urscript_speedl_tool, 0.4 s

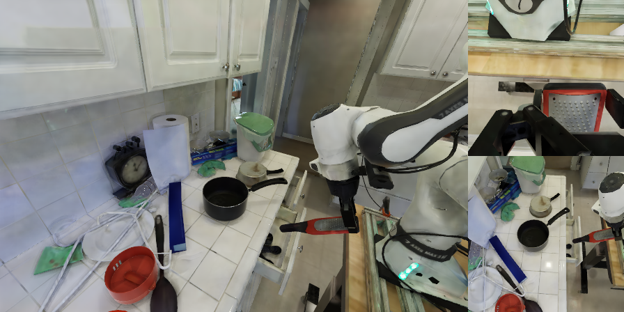R 374 423 381, 43 88 -19, -43 2 -90, 65. Camera 585, 3 50 86, 100 -6 0

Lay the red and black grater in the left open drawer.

speedl(in_tool([-0.167, 0.011, 0.118, -0.04, 0.03, -0.01]), a=5)
rq_move(181)
